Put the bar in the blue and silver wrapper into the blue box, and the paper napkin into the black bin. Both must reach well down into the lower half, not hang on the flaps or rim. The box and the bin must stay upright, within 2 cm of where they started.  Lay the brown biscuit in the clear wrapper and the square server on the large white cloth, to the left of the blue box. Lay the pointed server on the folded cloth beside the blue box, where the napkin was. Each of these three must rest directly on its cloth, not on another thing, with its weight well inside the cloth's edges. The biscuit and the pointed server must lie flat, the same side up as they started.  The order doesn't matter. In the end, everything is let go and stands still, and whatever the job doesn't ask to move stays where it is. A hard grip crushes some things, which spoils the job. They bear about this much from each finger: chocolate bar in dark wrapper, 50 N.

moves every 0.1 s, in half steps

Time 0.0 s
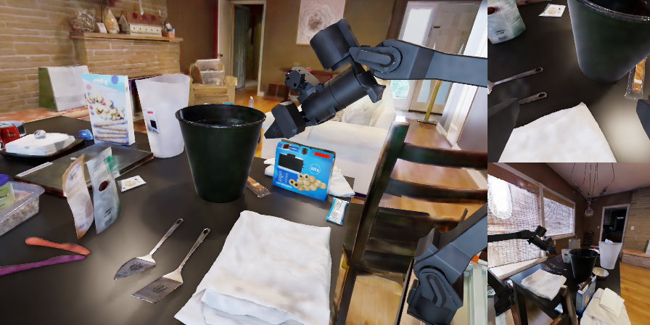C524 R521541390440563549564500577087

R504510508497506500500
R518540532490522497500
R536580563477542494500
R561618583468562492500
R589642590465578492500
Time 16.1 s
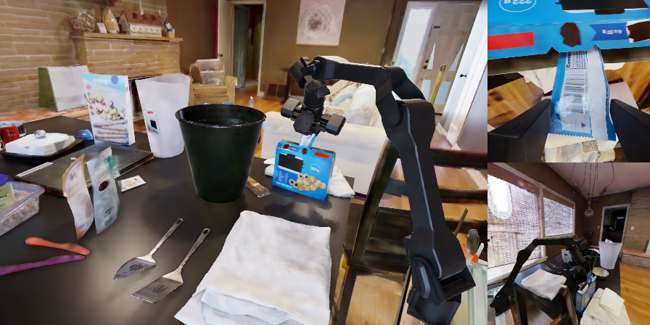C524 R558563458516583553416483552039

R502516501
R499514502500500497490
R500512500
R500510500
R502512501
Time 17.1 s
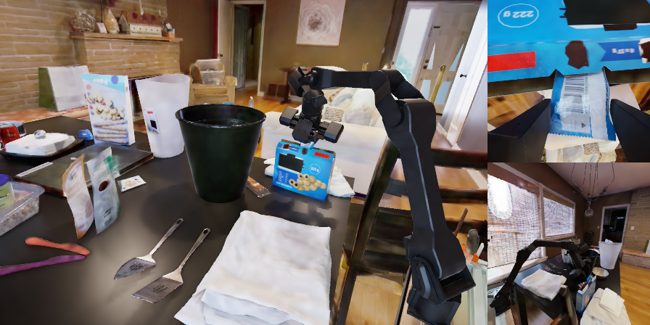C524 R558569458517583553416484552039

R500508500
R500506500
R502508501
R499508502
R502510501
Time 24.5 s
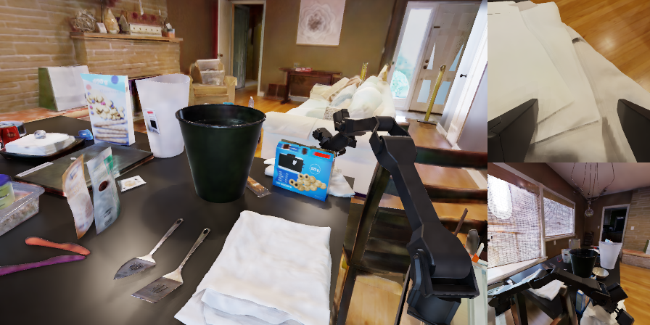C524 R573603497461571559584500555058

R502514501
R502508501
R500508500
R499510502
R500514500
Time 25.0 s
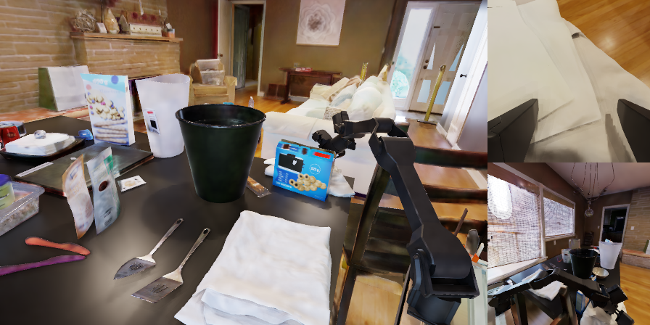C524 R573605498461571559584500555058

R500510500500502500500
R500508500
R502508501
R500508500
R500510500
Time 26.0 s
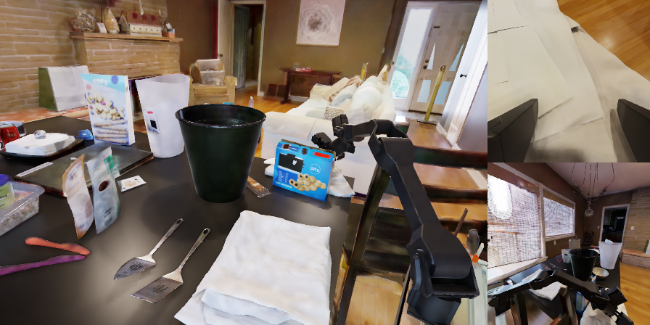C524 R573607498462570560584500554058

R501516498
R500500500
R500500500500500500500
hold
R498506499
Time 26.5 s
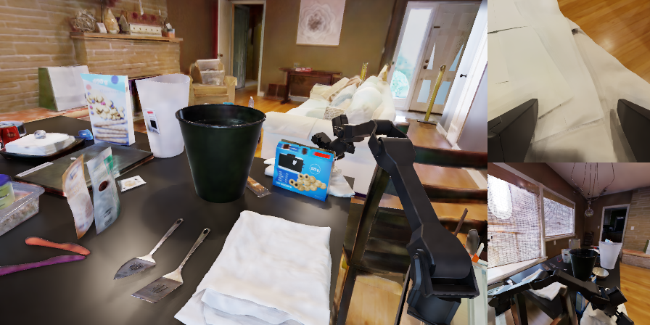C524 R572607498461570560584499554058

R500508500500500500493
R500512500500500500493
R501510498498500499460
R501506498497500500460
R503506500500500500462
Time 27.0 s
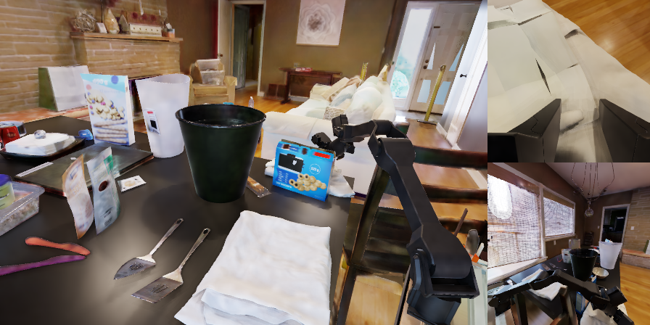C524 R572607498461570560584499555024

R501506498499500502477
R501506498500500500478
R498504499498500499478
R503482497
R500456497499502502490
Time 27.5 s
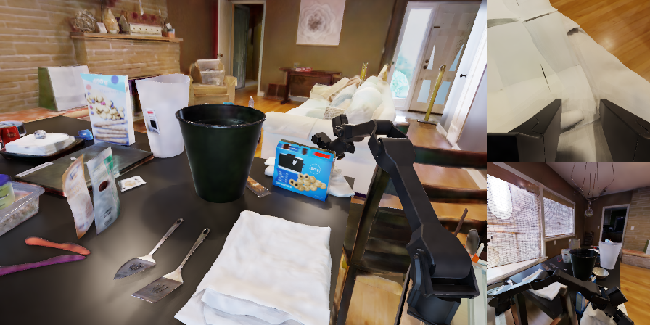C524 R573607498462571559584500554024

R497428497503506503490
R494402501509512505490
R492390501511514506490
R491392498509514508490
R497430500506510505490
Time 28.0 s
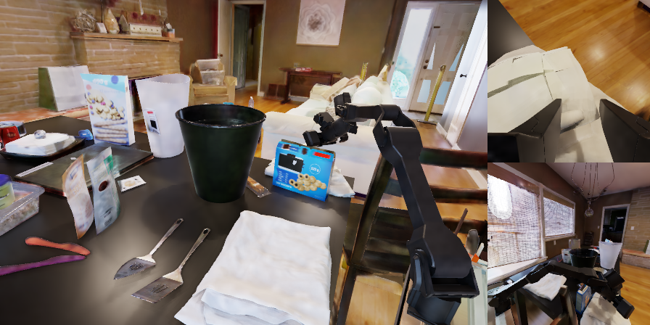C524 R571585498465566567589501546024

R499470502
R499494502
hold
R500494500
R500492500
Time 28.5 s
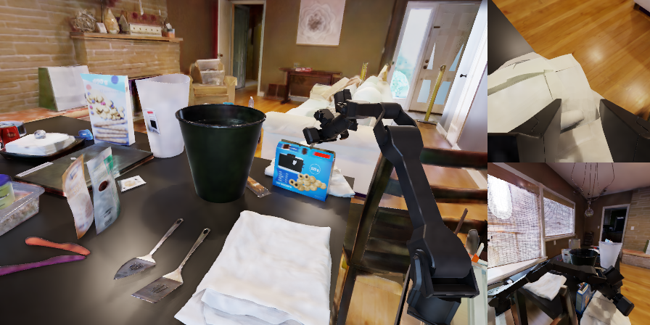C524 R571584498466566567589501545024

R500496500
hold
hold
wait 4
R500468500504500501490
R498438499509502502490
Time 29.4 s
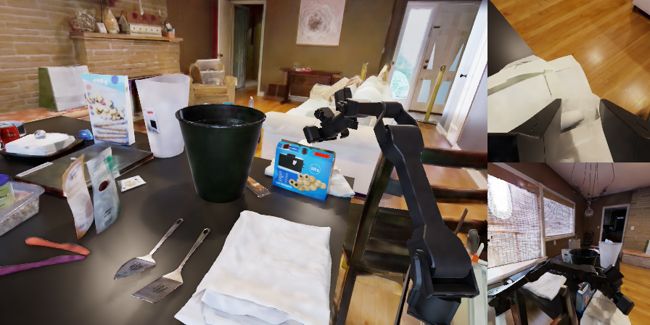C524 R571580498466564568589500545024

R496406492516504503490
R491392485519504502490
R485390477517506501490
R477392471517506501490
R469396462517508501490
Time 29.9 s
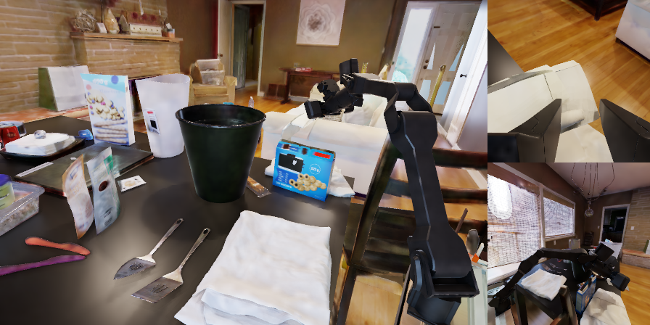C524 R568556494468554578591495541024

R466400457518508500490
R459408452517506498490
R455408448517504501490
R450418444514502501490
R444424442514500501490
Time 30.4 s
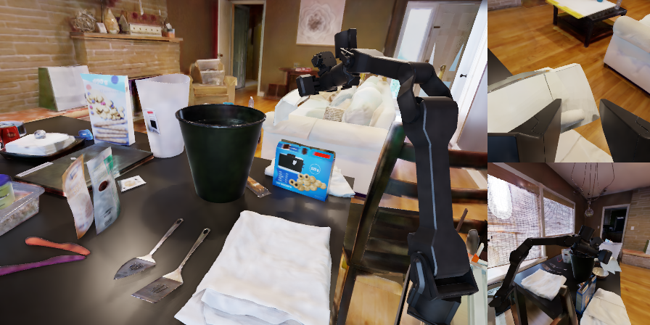C524 R556531480471540587593488536024

R441426439513498500490
R438428437512496502490
R435432437512492502490
R435434437510490500490
R435436434509488502490
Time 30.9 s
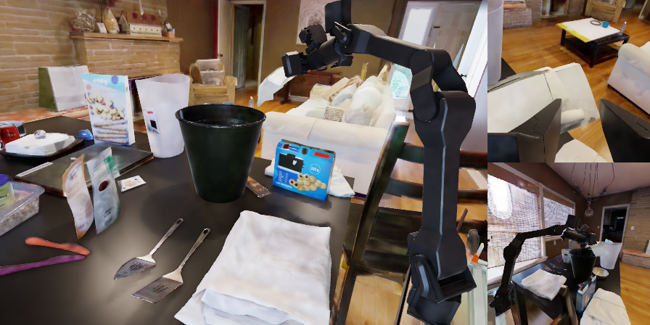C524 R541515466467531589591485539024

R436434433509486502490
R435436431506482502490
R434438429506480502490
R437440425506480502490
R438440424506480499490
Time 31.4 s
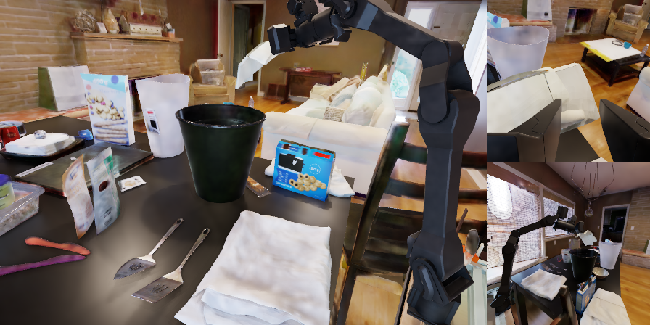C524 R524498447452525584584484552024

R463464454503488500490
R490488484
R502504504
R499504502
hold
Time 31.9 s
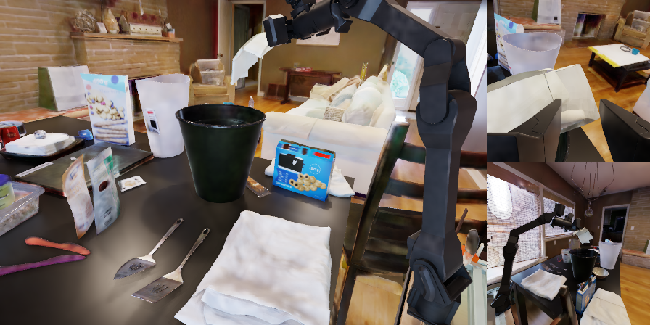C524 R522495443449524583582483555024

hold
hold
hold
hold
R481524508498496490490
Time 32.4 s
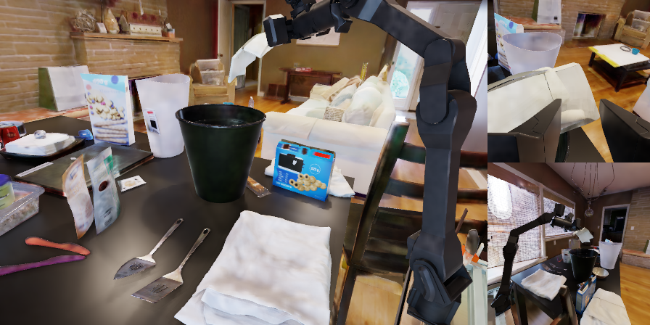C524 R521495443449525582581483555024

R434592518492484468490
R386666520488470442490
R365714511487460427490
R381704494489460432490
R422638485494470454490
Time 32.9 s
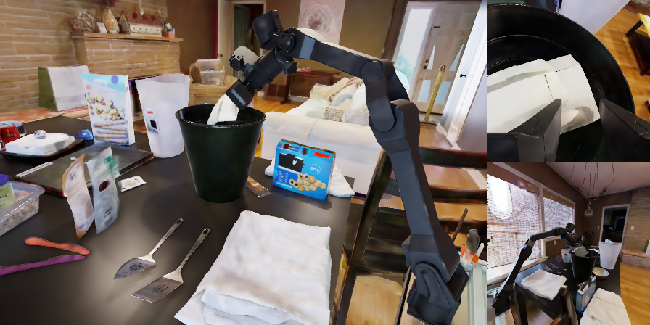C524 R496537444448558563547458577023

R466560491498486480490
R497508500
R503494503
hold
hold
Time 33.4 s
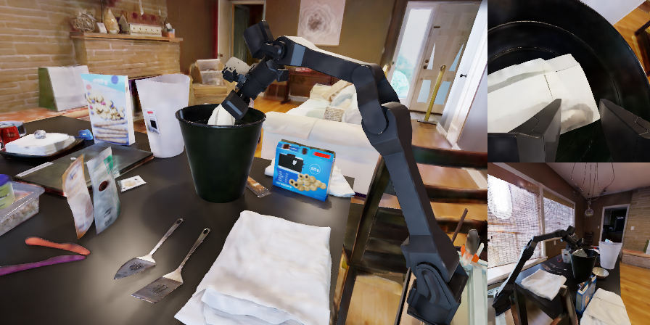C524 R494540444449560561542456579023

hold
hold
R500500500500500500534
R500498500500500500534
R500500500500500500531
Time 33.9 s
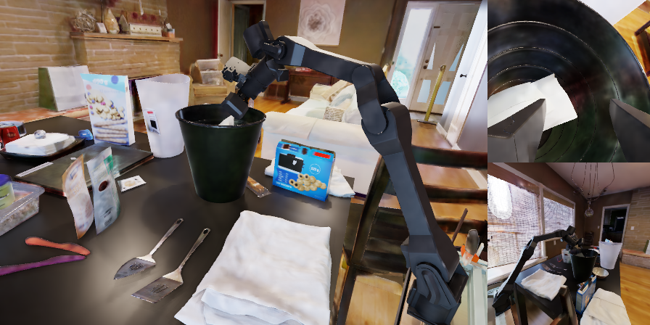C524 R494540444449560561542456579053

R500498500500500500510
hold
hold
hold
hold
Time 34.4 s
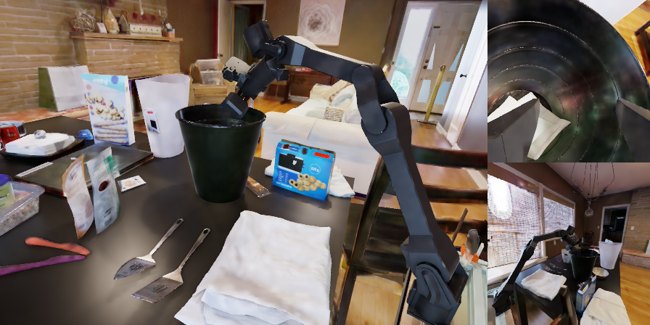C524 R494540444449560561542456579056

hold
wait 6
R503500500
R513496500502504501500
R526492503502508504500
R542488506502512507500
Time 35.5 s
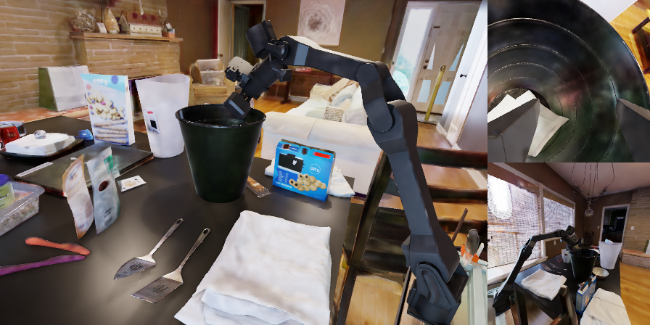C524 R497539444450559563546456577056

R553486507504516508500
R564486503505518509500
R572490500507520511500
R581494496507522511500
R586500490506522512500
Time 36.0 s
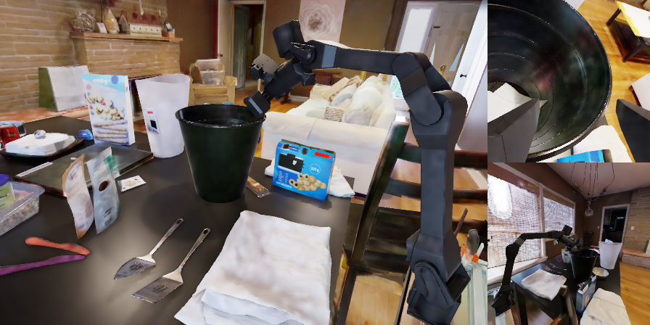C524 R514537444457552574561457566056

R591502484507524513500
R590508478507524513500
R587514475508522512500
R584522473507520511500
R581524470507520511500
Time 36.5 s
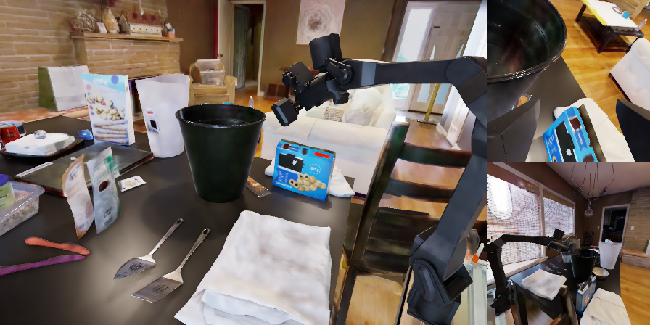C524 R533539439466543584576460552056

R572524468507518511500
R561522472507516511500
R550520476505512509500
R536518481503510505500
R522510489502506504500
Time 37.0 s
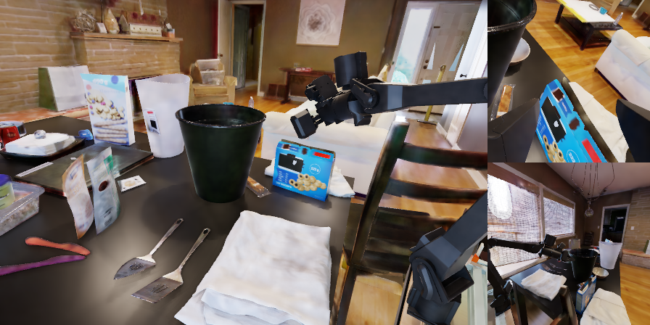C524 R547545432474536590585464539056

R508502496
hold
hold
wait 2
R495508503
R481526518497498503500
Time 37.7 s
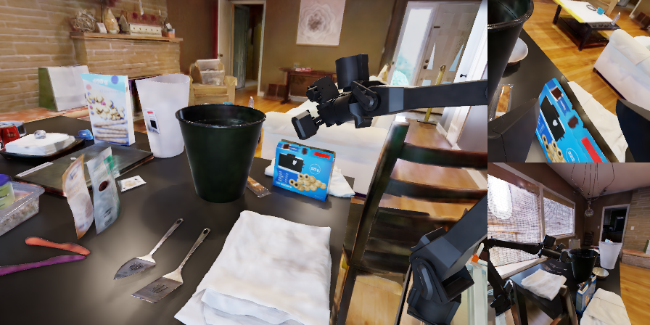C524 R547546432475536590586465538056

R464550535494498508500
R448578548490498512500
R437600552488498518500
R433620551486496520500
R431636544484496520500
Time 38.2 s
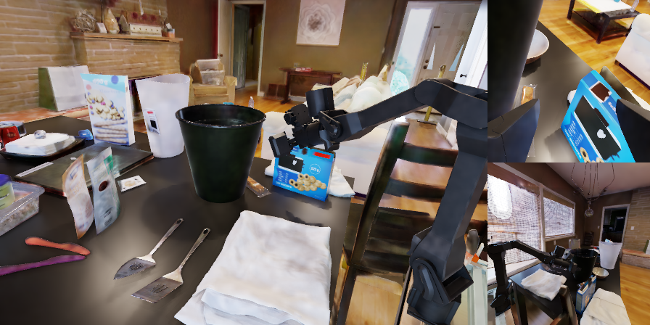C524 R534569444468540586588480542056

R437644534485496519500
R445642520485498519500
R457632509486498517500
R466614501487498516500
R475588495490498512500
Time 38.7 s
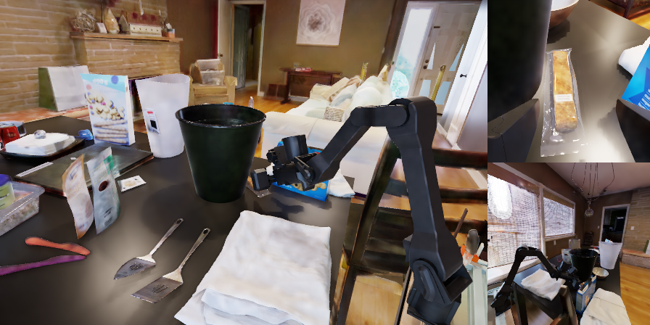C524 R523600447460545580589499545056

R487554494492500507500
R495522496
R500504500
hold
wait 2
R495508509
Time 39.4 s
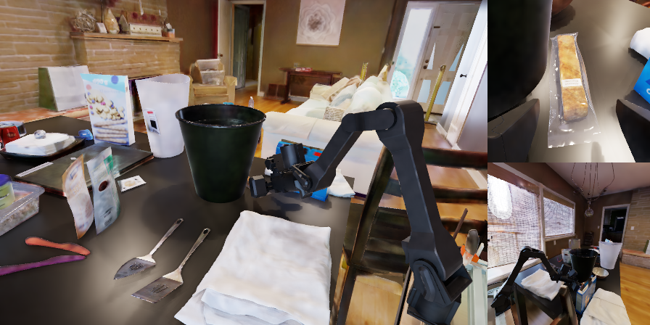C524 R522605447459546579589502545056

R490516515
R485518516502498501500
R486518517
R486520517
R489520517
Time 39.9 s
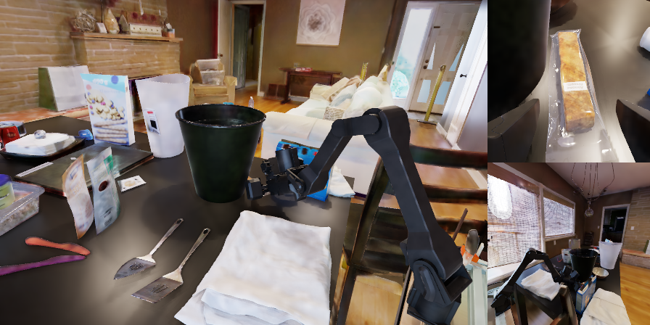C524 R519610451459546579589502545056

R490522512
R491524511
R495520506
R497518503
R500510500500498500494
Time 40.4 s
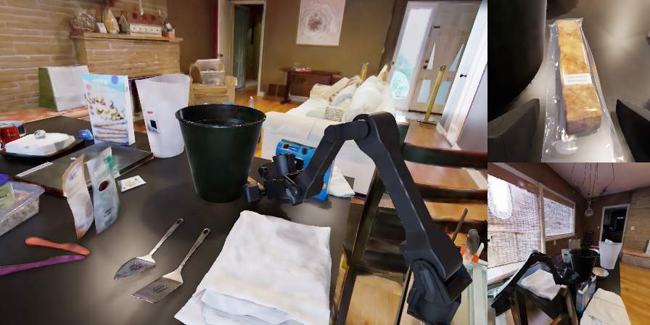C524 R517614453459545579589502545054

R500502500500498500494
R500502500500500500488
R498504499500500500488
R498504499498500499488
R500502497498500499488
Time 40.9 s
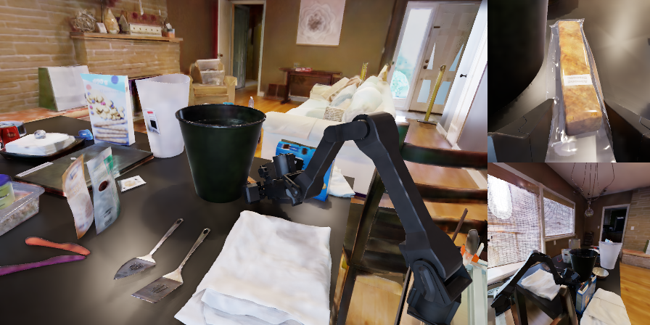C524 R517614453458545579589502546031

R500502500500500500488
R498504499500500500488
R501502498500500500488
R500500497500500500494
R500500500500500500488
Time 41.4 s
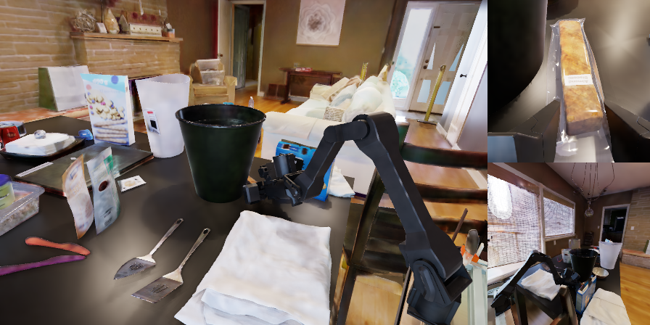C524 R517614453458545579589502546024

R498500499500500500494
R500502500500500500494
R517486485497506497494
R533470472493510497504
R552452455493512497500
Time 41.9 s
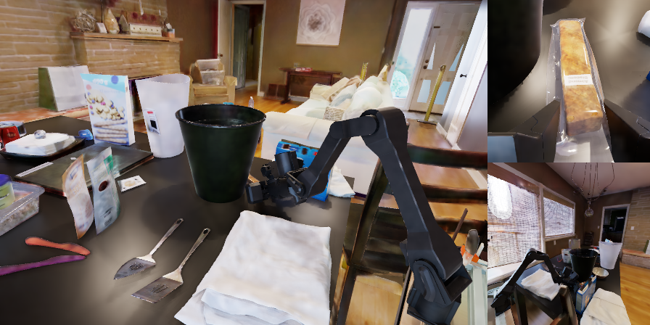C524 R521611448462549579591501543024

R565442445494510495500
R566440435500502497500
R565440432
R559440427506490505500
R550438422511484509500
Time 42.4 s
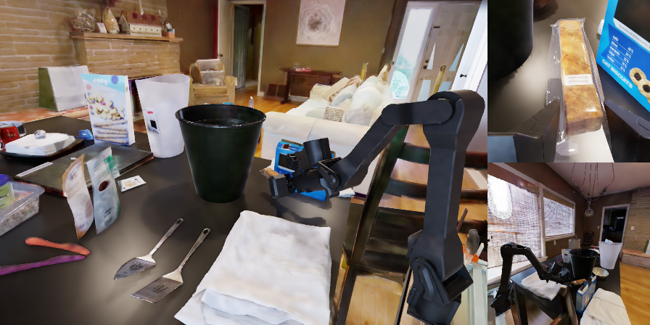C524 R537596432461548579590502543024

R539436421518476512500
R530440422523474513500
R517462454514484509500
R503482487505494504500
R500496503
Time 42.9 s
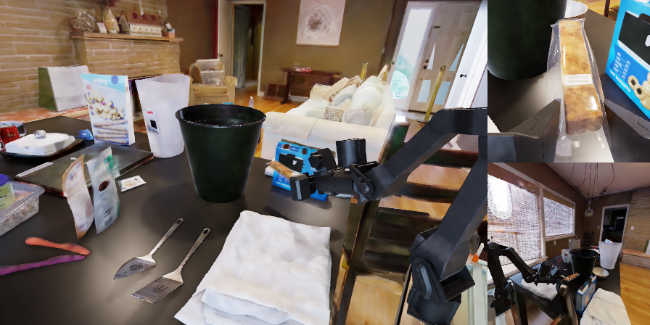C524 R543587420448537577583503555024

hold
hold
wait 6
R478534464497482495500
R442598378493444487500
R429636298490414481500
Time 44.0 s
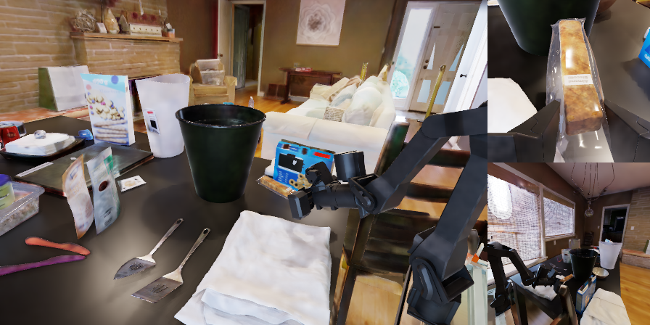C524 R537598405434542562569501573024

R452608312490424484500
R483546406495464493500
R498508480498494499500
hold
hold
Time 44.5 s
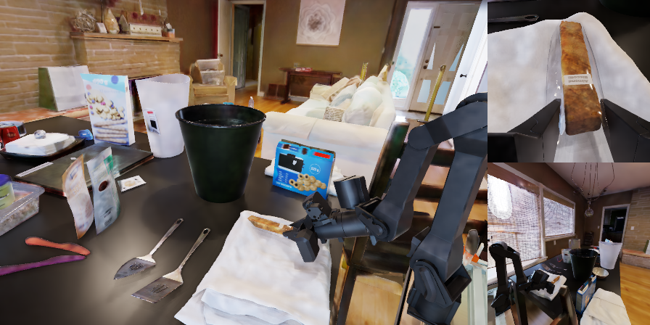C524 R534607388423547542549501587024

hold
R501504498
R502508501
R501510498
R501510498
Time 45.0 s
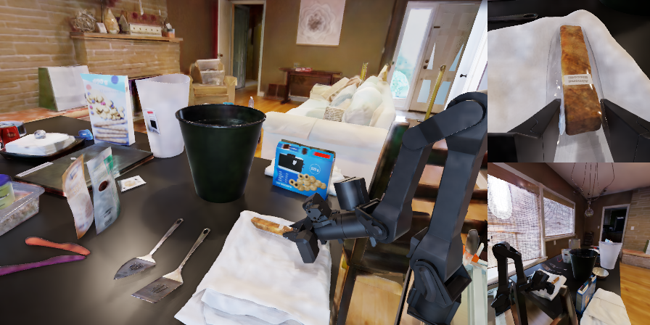C524 R534608388423547543549501587024

R501508498
R500508500
R501510498
R501512498
R501512498
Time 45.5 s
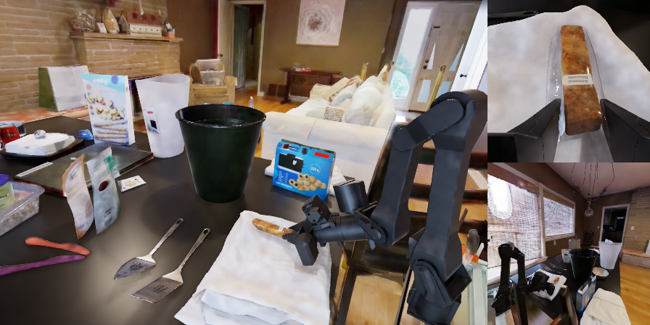C524 R534610388422546543549501587025

R500508497
R501508498
R500500500
R500500500
hold
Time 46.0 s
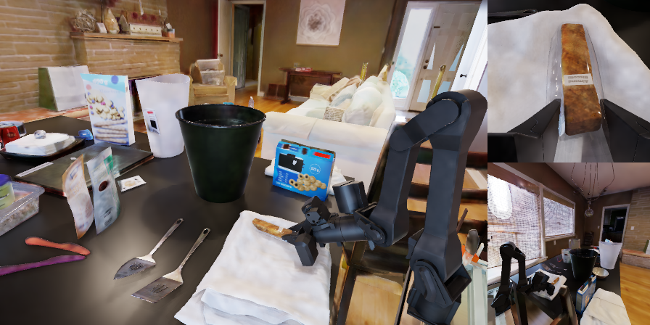C524 R533610388422546542548501587025

hold
hold
R501498498500500500490
R501496498
R500496500500500500524
R500500500500500500525
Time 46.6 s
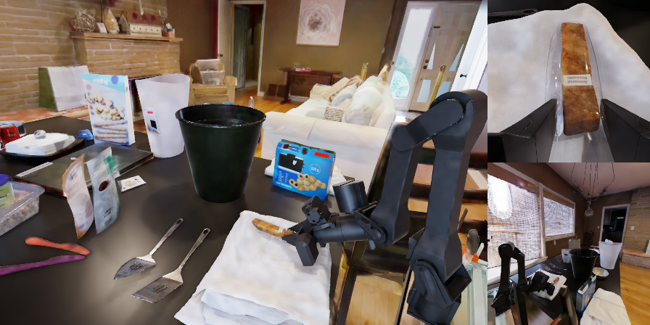C524 R534610388422547542549501587040

R500500500500500500518
hold
hold
hold
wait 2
R496476499499496494500
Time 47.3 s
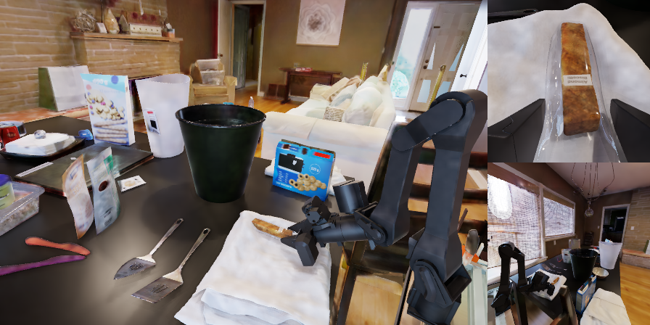C524 R533608388422546543548501587048

R488452498499490492500
R474446497497482482495
R461444497496476476495
R453442498496474476500
R454450499495474475500
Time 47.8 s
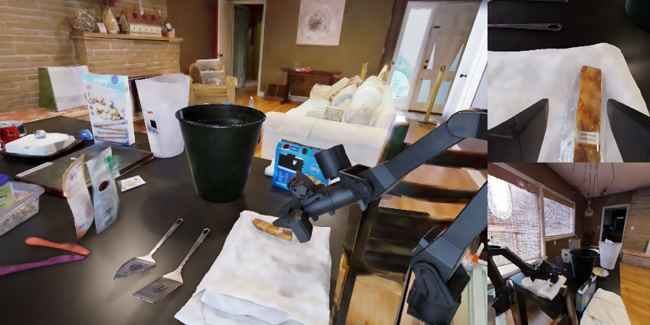C524 R525595388425561527532498595043

R453452503495474475500
R452452505496474476500
R456456503496474476500
R456458503495474475500
R459462503493474477500
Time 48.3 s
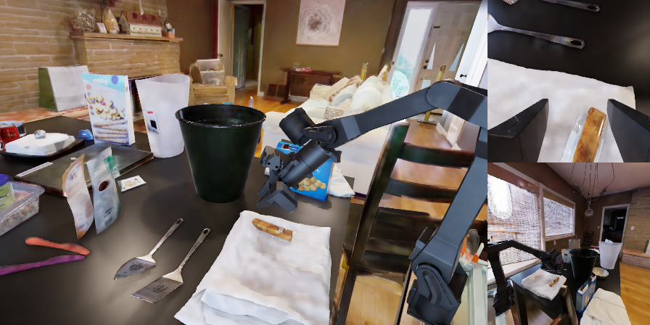C524 R514584390436576508509498600043

R459462503495472478500
R464468499492472478500
R464470497492472478500
R468478495490472477500
R468476495491470480500
